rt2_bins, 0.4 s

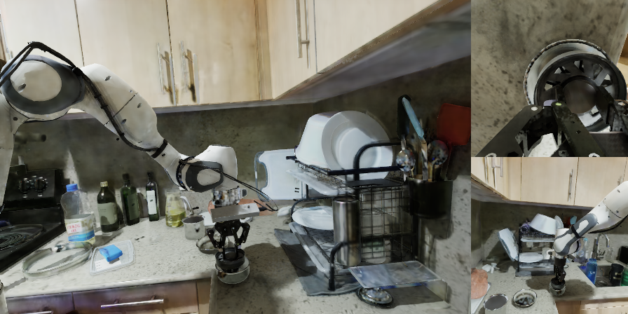R 567 -86 77, 0 0 -100, -86 51 0, 37. Camera 80 -650 467, 69 72 -11, 71 -70 -7

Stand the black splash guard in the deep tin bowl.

0 128 128 128 128 128 128 255
